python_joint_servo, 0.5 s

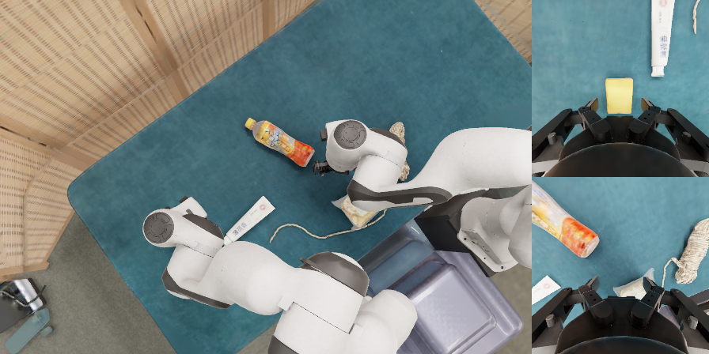R joints 27 10 9 -140 4 144 14, 362 38 98, -12 0 -99, -42 -91 5, 85. L joints 15 17 12 -133 -7 149 70, 463 494 82, 0 -1 -100, -99 -14 0, 85. Camera 318 311 1444, 10 -7 -99, -55 -83 0
right.servo_j([0.478, 0.168, 0.165, -2.442, 0.069, 2.517, 0.241])
right.gripper.move(0.085)
left.servo_j([0.259, 0.301, 0.210, -2.317, -0.129, 2.607, 1.217])
left.gripper.move(0.085)

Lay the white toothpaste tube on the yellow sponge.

right.servo_j([0.441, 0.323, 0.176, -2.181, 0.038, 2.336, -0.024])
left.servo_j([0.200, 0.185, 0.215, -2.467, -0.080, 2.638, 1.126])
